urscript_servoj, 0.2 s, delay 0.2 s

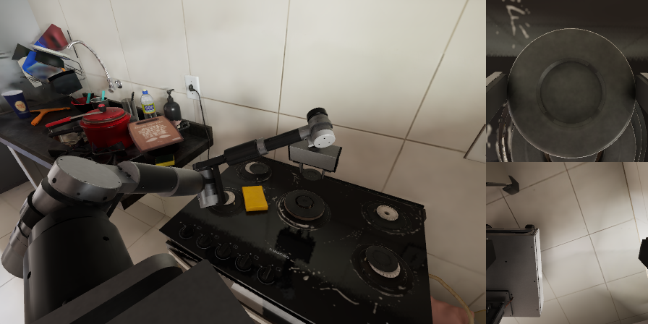R joints 137 -66 -90 -107 36 150 15, 463 -416 103, 4 1 -100, 1 -100 -1, 82. L joints -137 -67 133 -97 -25 105 -62, 730 423 125, 41 17 -90, 39 -92 0, 69. Torso joints 553. Base. Head 51 34. Camera 112 57 623, 52 64 -56, 78 -63 1
servoj([2.3941, -1.1542, -1.5754, -1.8688, 0.6330, 2.6104, 0.2561]) # right
rq_move(0) # right
servoj([-2.3981, -1.1625, 2.3152, -1.6962, -0.4366, 1.8340, -1.0772]) # left
rq_move(41) # left
set_torso([0.553])
set_base([0.000, 0.000, 0.0000])
set_head([0.8886, 0.5929])

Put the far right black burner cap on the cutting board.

servoj([-2.2852, -0.9339, 2.1525, -1.8824, -0.5518, 1.8408, -0.9873]) # left
rq_move(84) # left
set_base([0.000, 0.000, -0.0004])
